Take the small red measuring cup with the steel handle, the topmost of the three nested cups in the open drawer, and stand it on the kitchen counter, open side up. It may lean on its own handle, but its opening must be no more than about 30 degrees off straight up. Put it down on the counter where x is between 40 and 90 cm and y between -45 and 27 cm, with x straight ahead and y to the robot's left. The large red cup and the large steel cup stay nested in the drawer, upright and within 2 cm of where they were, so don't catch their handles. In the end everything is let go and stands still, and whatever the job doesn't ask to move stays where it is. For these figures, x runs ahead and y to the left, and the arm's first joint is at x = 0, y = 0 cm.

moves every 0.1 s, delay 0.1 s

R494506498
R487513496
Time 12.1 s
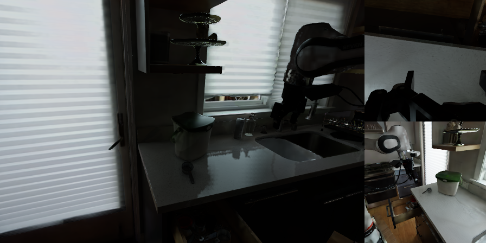C518 R599559421503598518411510457088e647497299

R477523493498499500500
R468530491
R470527492
R469529492499500501500
R467530491499500502500
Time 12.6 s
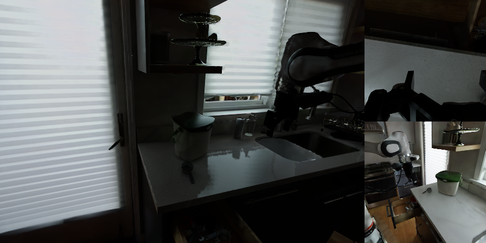C518 R591568418504599516412511454088e646496301

R464533490498500502500
R472525492
R472526492
R470527492499501502500
R465531490499501502500
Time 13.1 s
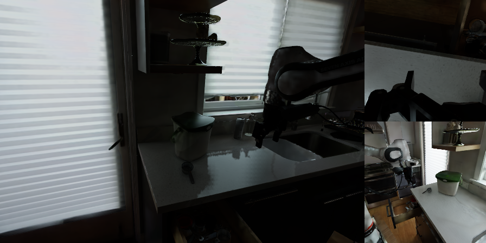C518 R582577415503599513412509453088e644495305

R472525492
R471527492498500501500
R470528492
R465531491498500502500
R472525492
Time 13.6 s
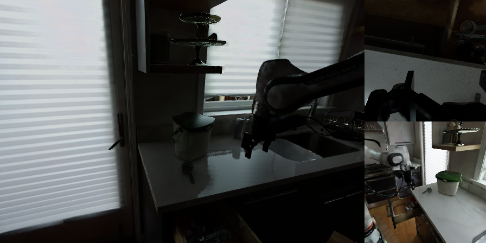C518 R571588411502599511413507452088e640492311

R471527491
R469528491498501501500
R465532490
R471526492
R470527492498501501500
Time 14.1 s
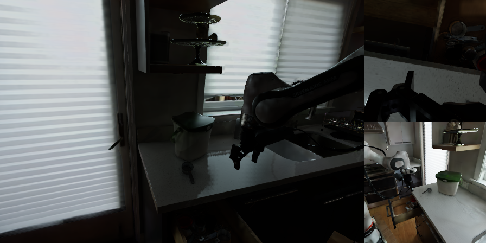C518 R562597408502600509413506451088e635490317

R469528491
R464531490498500502500
R470524492
R469526492497501501500
R467526493497501501500
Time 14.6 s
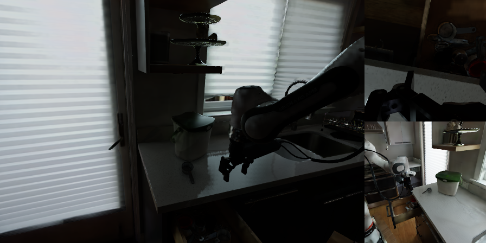C518 R553607404502600507414505450088e628489325

R461529492497501502500
R467523494
R466525494
R464527494497501501500
R461530492
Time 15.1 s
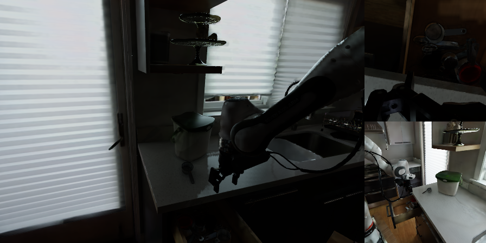C518 R544617401501600504414503449088e621490333

R467524494
R467527495498500501500
R466529496
R464532495
R470526497
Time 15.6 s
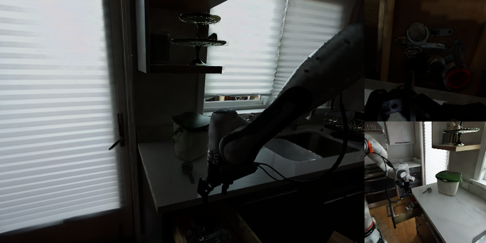C518 R533628397500600501414501448088e611492343

R469529496499501500500
R470529497
R470529497
R471527497
R478519499
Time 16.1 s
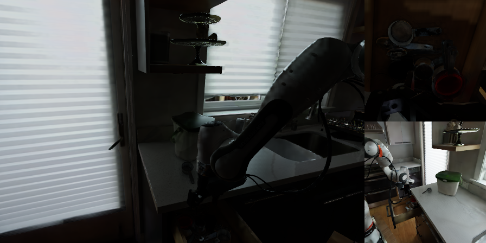C518 R524639395501600500415500448088e603496351

R481515500
R484512501
R485511502
R486511501
R487510502
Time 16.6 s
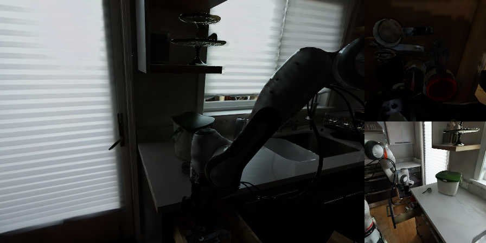C518 R520644393501600499414500448088e598499355

R488510502
R489509503
R489509503
R491507504
R492504504
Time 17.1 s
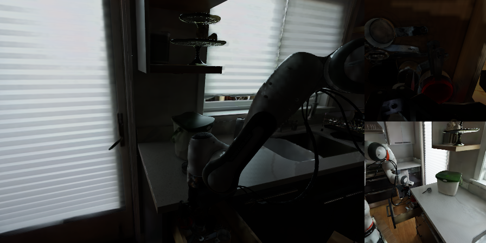C518 R518647392500600499414500448088e595501357

R494502505
R495501505
R496500505
R496500505
R496500504
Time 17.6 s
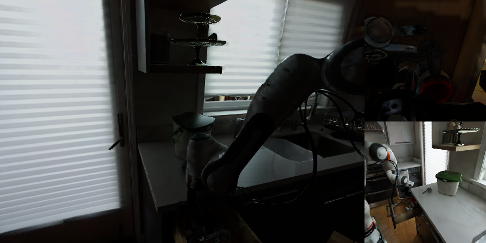C518 R517648393500600500414500448088e594502358

R497500503
R498501501
hold
hold
hold
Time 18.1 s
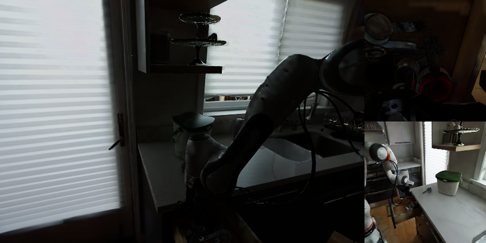C518 R516648393500600501414501449088e594503358

hold
hold
R502505500500499500460
R503511499500499500460
R504517498499499500460
R505523497499499500460
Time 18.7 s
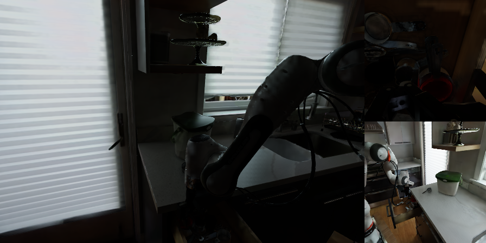C518 R516649394500600501414501448071e593503359

R505524497499499500461
R505523497500499500471
R504517497500499500481
R503514497500499500490
R503511497
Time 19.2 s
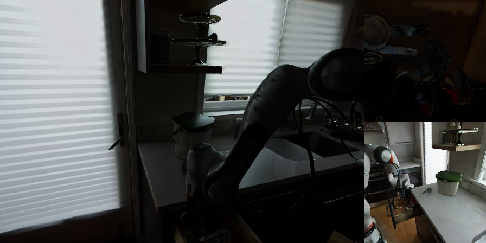C518 R517657393500600500415500447027e590507362

R502509498
R502509499
R502509499
R501508499
R501507499
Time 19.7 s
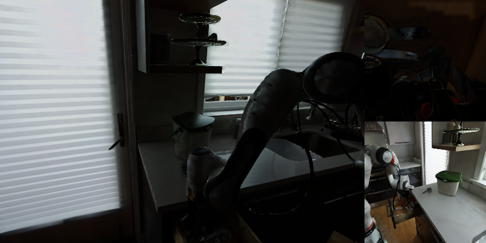C518 R518661393500600500415500447027e588508363

R500505499
R500502500
hold
hold
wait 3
R500500500500500500473
